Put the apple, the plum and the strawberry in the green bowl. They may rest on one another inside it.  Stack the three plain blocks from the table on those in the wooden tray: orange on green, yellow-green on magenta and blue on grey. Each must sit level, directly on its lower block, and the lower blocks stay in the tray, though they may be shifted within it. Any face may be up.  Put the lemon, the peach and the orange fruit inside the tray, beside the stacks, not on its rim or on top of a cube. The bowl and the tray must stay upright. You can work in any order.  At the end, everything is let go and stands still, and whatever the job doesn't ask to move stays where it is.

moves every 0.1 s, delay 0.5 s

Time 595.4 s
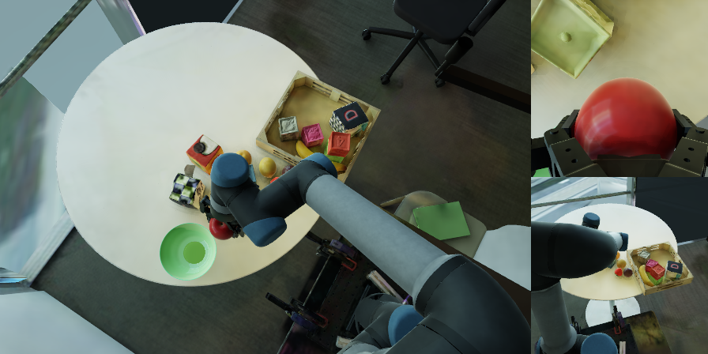C574 R470723277485595473586499449070

R500485500
R500491500
R500495500
R500498500
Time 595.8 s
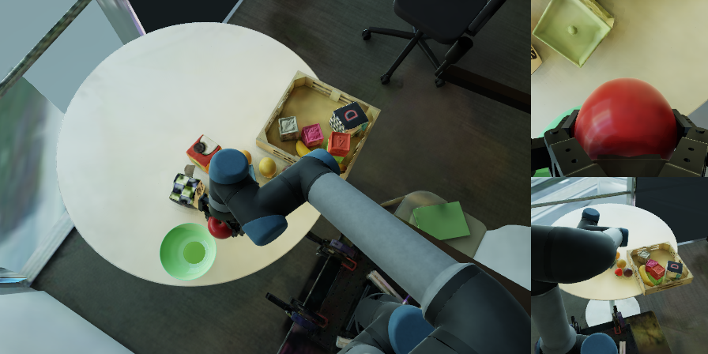C574 R470717277485595473586499449070

hold
hold
hold
R493501496502500498490
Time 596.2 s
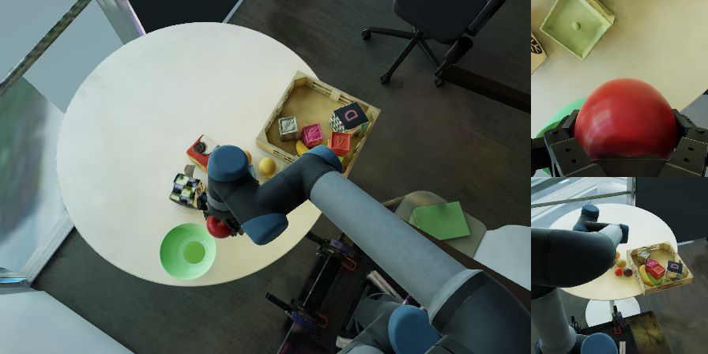C574 R470713277485595473586499449070

R477502485507500493490
R454502468514499488490
R434502452521500485490
R424500441525500486490
R431499444523500490490
R450500458517500494490
R469501473511500497490
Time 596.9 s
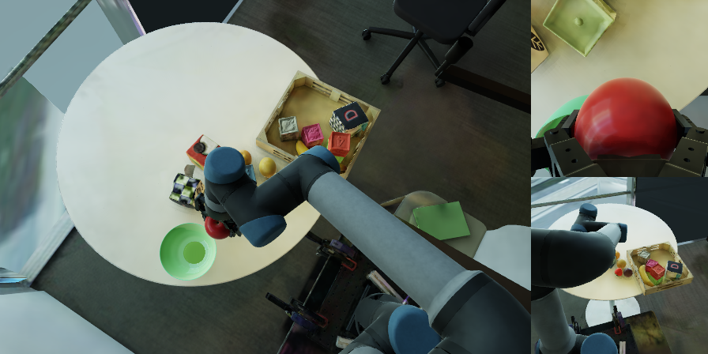C574 R468712276486596475586499449070

R484502485506501498490
R492503493503501499490
R497503497
R499504499
